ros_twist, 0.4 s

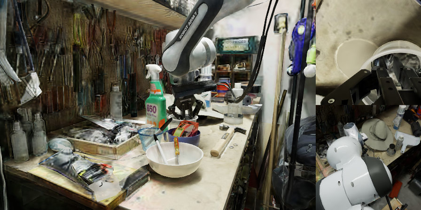R 580 -282 37, -7 -19 -98, 79 59 -17, 18. Camera 306 488 266, 46 -87 -19, -89 -46 -2

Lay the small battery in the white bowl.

twist: {linear: {x: 0.000, y: 0.000, z: -0.002}, angular: {x: 0.00, y: 0.01, z: 0.00}}
gripper: {position: 0.018}
